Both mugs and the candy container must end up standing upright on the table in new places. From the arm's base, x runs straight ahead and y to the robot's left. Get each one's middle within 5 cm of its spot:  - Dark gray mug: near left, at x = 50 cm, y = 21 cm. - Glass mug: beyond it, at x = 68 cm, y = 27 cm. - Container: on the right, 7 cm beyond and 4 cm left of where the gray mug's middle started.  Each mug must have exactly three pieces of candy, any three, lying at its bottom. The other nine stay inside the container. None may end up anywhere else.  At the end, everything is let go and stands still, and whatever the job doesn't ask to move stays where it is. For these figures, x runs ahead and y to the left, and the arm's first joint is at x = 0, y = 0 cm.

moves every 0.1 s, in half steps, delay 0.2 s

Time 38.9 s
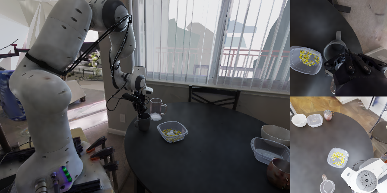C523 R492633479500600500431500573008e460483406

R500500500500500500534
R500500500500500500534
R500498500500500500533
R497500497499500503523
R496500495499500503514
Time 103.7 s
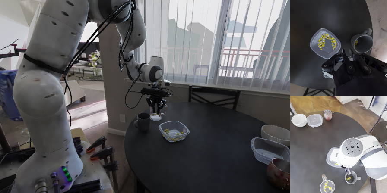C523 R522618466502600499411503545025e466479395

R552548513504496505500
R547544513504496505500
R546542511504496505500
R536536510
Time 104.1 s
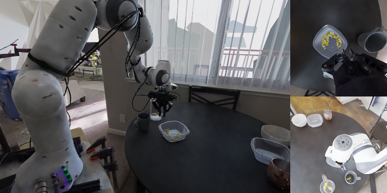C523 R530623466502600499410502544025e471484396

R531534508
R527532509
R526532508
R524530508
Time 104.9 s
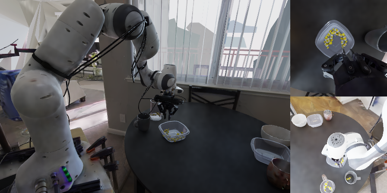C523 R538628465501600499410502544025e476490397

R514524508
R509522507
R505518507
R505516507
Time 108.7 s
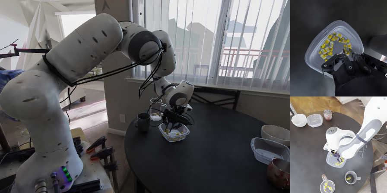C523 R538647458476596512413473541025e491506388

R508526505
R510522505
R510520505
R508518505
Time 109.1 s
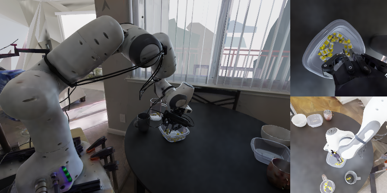C523 R538648458475596512413473541025e492507388

R508518505
R508518504
R508514499
R508510497
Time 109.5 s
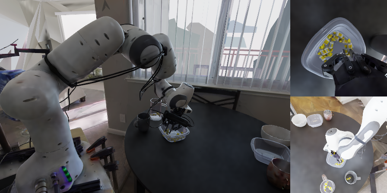C523 R538649459475596512413473541025e492508389

R505504496
R503502497
R501502497
hold
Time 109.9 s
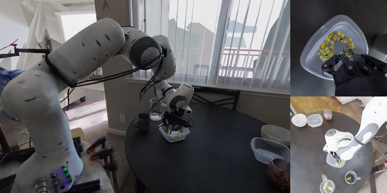C523 R539650460476596511413474541025e492509390

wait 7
R499500498499500498475
R499500498499500498475
R497500499500500500478
R494500500500500500486
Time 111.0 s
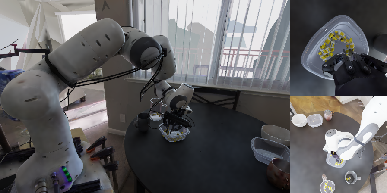C523 R540651459477597511412474541015e492509390

R494498500500502500486
R496498499500502500486
R496498499
R496498499
R494498500
R496498499
R494498500
R496498499
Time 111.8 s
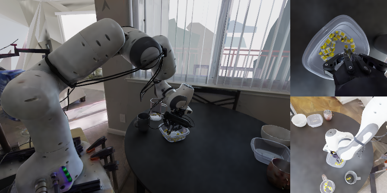C523 R540651459477597511413475542014e492509390

R496498499
R496498499
R496498499
R496498499
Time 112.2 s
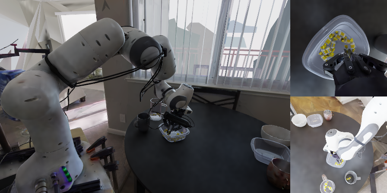C523 R539651459477597511413475542014e492508390

R496498499
R496498499
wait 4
R500472500
R500446500
R502420499
R504398499
R499386498
R495384498499500498490
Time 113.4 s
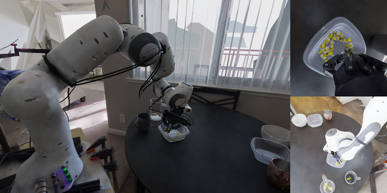C523 R539645460478597510412475541014e490504389

R475394503499500496490
R458404507498500494490
R440418511497502491490
R433428516496502489490
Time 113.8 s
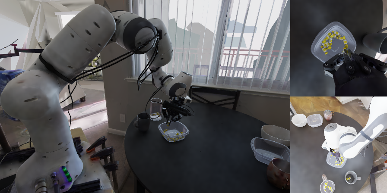C523 R537631461480597509412477541014e485494388

R430436519495500485490
R429440522496500482490
R432448523495500481490
R434454522495500481490
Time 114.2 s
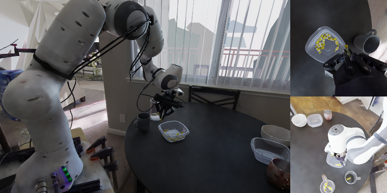C523 R524624464483598506411482542014e477485389

R435462521495500481490
R437470521495500481490
R438476523495500481490
R439480524497500480490
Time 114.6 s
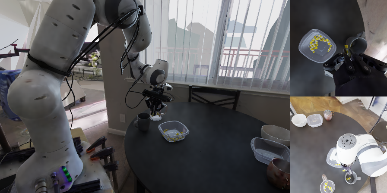C523 R511620468490599503410490542014e468479392

R448498525498500484490
R456514525499502485490
R481534518500502489490
R501544515501500491490
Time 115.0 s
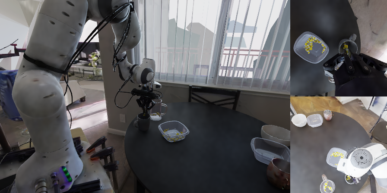C523 R498621470496600499410497542014e462476395

R518548515504500492490
R525538516504500494490
R526534520
R525528523
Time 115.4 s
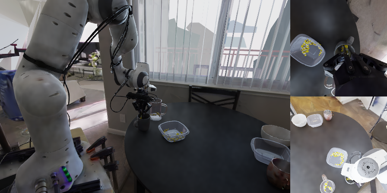C523 R495628469498600499410499543014e462478398

R524524525
R525520527
R525520529
R527520528
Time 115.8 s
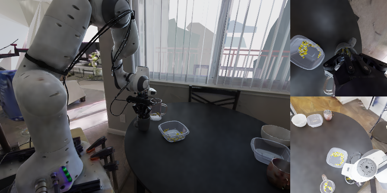C523 R495632469498600499410499543014e463480400

R527520528
R527520528
R527514528
R527508528
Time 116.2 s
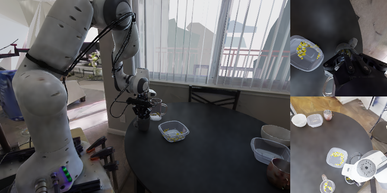C523 R495635469498600499410499543014e464482401

R527504528
R527502528
R522502526
R515504518
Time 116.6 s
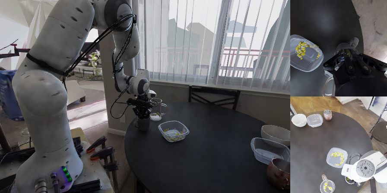C523 R497635470499600500410499543014e464483402

R508502510
R503502503
hold
R499498496
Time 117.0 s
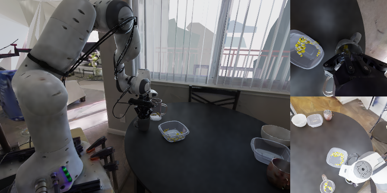C523 R499636473500600500410500543014e465485403

R499496496
R499496496
R499496496
R499496496
R499496496
R499496496
R499496496
R499496496498500501514
R499494496498500501511
R499494496498500501511
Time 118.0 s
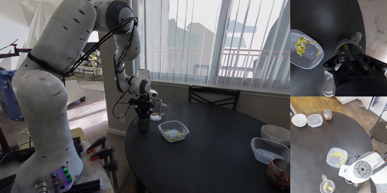C523 R499636473500600500410500543014e465485403

R499492496
R499468496
R496444495
R496420495
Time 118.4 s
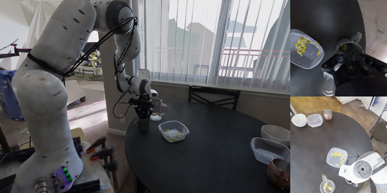C523 R499635473500600500410500543025e464484403

R494406494
R510414486501504504500
R525426476502506506500
R546454468502510506500
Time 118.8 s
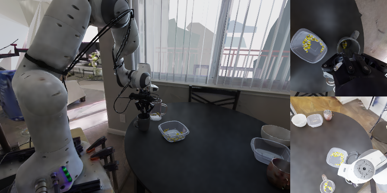C523 R501624473503600499410503543025e462479399

R559478464500512506500
R564498466501514508500
R571506472503516508500
R575514479503518508500
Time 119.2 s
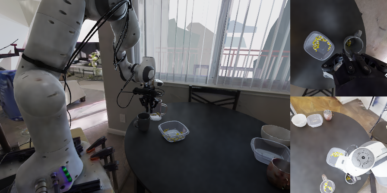C523 R510618468503600499413503550025e462475394

R579520484502520506500
R581530488502520506500
R581536490503522508500
R582542491503522508500
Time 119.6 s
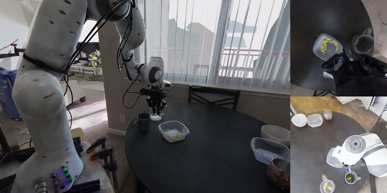C523 R522618462503600499419503558025e465477392

R582546491503524508500
R582548491502524506500
R580550492502524506500
R556542501502518506500
